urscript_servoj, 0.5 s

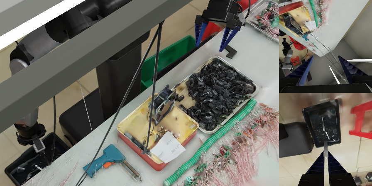R joints 23 -35 14 -41 91 -23 34, -148 -475 -225, -1 -1 -100, -15 -99 1, 12. L joints -60 57 -5 -130 93 82 -66, 341 21 447, 33 -71 -63, 88 0 47, 92. Camera 717 -630 1227, -42 40 -82, 69 72 0
servoj([0.4030, -0.6050, 0.2516, -0.7132, 1.5911, -0.4101, 0.5865]) # right
rq_move(226) # right
servoj([-1.0516, 0.9930, -0.0856, -2.2660, 1.6318, 1.4334, -1.1581]) # left
rq_move(29) # left

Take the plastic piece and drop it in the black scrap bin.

servoj([0.3725, -0.5814, 0.2526, -0.6747, 1.5998, -0.4001, 0.5447]) # right
rq_move(255) # right
rq_move(25) # left
